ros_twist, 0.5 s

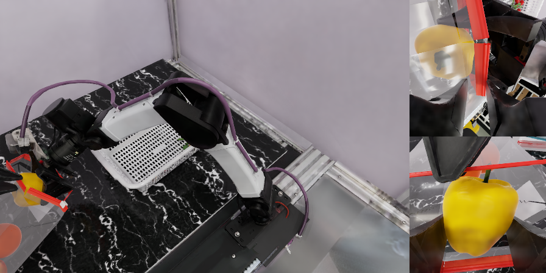R 370 103 131, 0 95 -31, 100 -1 -2, 69. L 364 127 205, 6 -74 -67, 7 -67 74, 25. Camera -126 2 698, 48 -42 -77, -66 -75 0

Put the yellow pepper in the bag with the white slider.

right_twist: {linear: {x: 0.000, y: 0.001, z: 0.000}, angular: {x: -0.01, y: -0.01, z: 0.00}}
right_gripper: {position: 0.053}
left_twist: {linear: {x: -0.002, y: -0.004, z: 0.002}, angular: {x: -0.01, y: 0.00, z: -0.01}}
left_gripper: {position: 0.000}
